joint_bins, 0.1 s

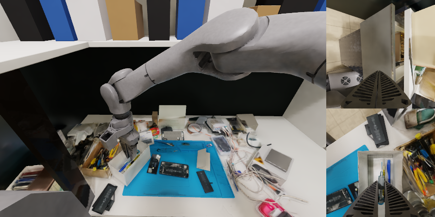R joints 19 17 -122 -71 37 -18 60, 157 183 312, 0 0 -100, 54 84 0, 14. L joints 157 -3 -47 -117 -111 44 5, -129 440 195, 71 -3 -71, 71 -3 71, 0. Base. Camera -231 26 831, 84 1 -54, 1 -100 -1

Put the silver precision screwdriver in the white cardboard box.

122 128 130 130 119 128 129 0 128 128 128 128 128 128 128 0 128 128 128
